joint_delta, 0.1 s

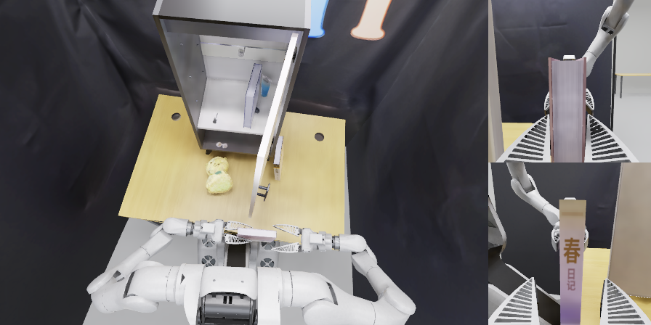R joints -116 -71 -8 -90 49 52 67, 170 -171 226, 6 97 -21, 100 -6 1, 89. L joints 95 51 27 -107 -27 -28 -56, 178 -56 249, -6 -100 -5, -100 6 -1, 45. Camera 51 -27 1420, 37 0 -93, 4 -100 1

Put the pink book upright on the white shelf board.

R489490508519525514524502 L524526471534460444477455
